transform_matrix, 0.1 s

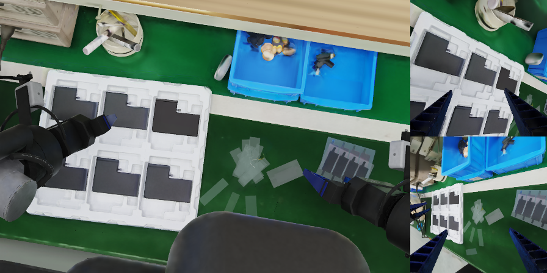R 253 -165 152, 41 59 -69, 6 -78 -63, 103. L 287 254 83, 51 -27 -82, 36 -79 49, 88. Camera 137 26 1137, 15 2 -99, 16 -99 0
right matrix: 0.908 0.055 0.414 0.253 -0.223 -0.775 0.591 -0.165 0.354 -0.629 -0.692 0.152; gripper: 0.103
left matrix: 0.778 0.364 0.512 0.287 0.548 -0.792 -0.270 0.254 0.307 0.490 -0.815 0.083; gripper: 0.088

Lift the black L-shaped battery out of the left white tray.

right matrix: 0.936 0.004 0.352 0.256 -0.246 -0.709 0.661 -0.159 0.253 -0.705 -0.663 0.154
left matrix: 0.749 0.474 0.463 0.294 0.630 -0.726 -0.276 0.241 0.205 0.498 -0.842 0.078; gripper: 0.087
